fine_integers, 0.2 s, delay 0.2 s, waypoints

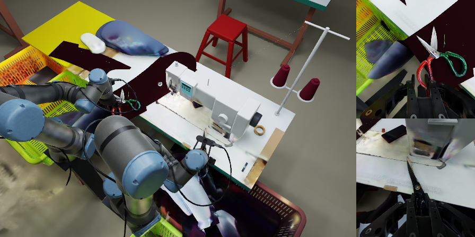R 368 -372 29, 49 11 -87, 21 -98 0, 32. L 300 168 38, 10 9 -99, 69 -72 0, 31. Camera -122 -581 1189, 43 32 -85, 59 -80 0
36793,-37188,2898,-29642,-3164,-7937,3191,29987,16814,3753,-28653,-11453,-1943,3107

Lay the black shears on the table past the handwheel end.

36906,-37236,5847,-29663,-3058,-8001,26,29940,16841,3710,-28655,-11446,-1945,3066
